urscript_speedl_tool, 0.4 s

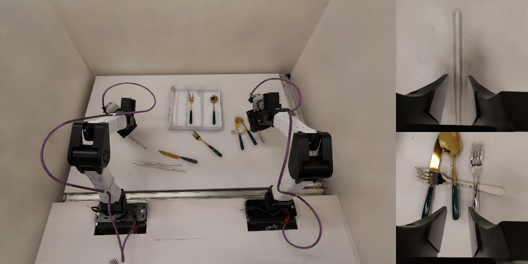R 279 872 558, -18 85 50, 93 -3 37, 35. L -348 915 557, -48 79 38, 59 -3 80, 30. Camera 954, 1 86 52, 100 -1 0

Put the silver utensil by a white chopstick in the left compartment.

speedl(in_tool([-0.008, -0.001, 0.011, 0.00, 0.00, 0.00]), a=5) # right
rq_move(141) # right
speedl(in_tool([-0.010, 0.001, 0.011, 0.01, 0.01, -0.01]), a=5) # left
rq_move(160) # left
